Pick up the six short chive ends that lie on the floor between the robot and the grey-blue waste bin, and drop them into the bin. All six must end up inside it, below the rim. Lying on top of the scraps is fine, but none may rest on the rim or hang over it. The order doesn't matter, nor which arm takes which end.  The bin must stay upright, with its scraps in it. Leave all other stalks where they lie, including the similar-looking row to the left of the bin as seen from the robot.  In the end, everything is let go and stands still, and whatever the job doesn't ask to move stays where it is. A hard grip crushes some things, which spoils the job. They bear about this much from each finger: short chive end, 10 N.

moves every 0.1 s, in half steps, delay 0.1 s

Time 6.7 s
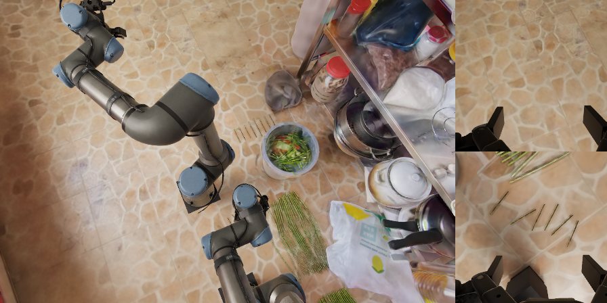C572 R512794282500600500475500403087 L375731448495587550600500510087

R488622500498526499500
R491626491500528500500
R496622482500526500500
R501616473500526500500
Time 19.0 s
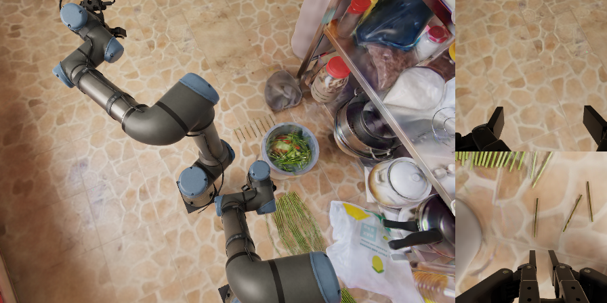C572 R528819309500600500422500437016 L375731448495587549600500510087

R522640476500510500500
R519606474500508500500
R512564482
R507528492
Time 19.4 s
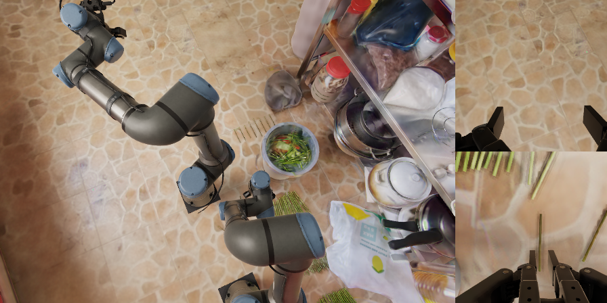C572 R532845305500600500419500442016 L375731448495587549600500510087

R503506499
hold
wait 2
R500508500
R500516500
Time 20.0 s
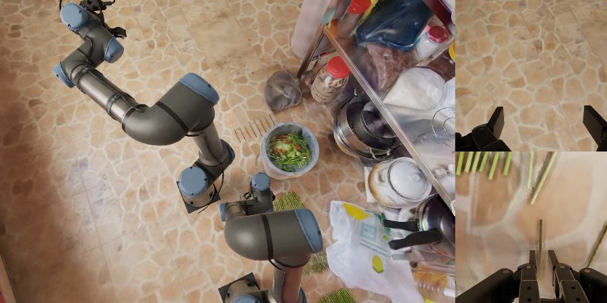C572 R532845304500600500419500442016 L375731448495587549600500510087

R500516500
R500514500
R499512502
R499512502
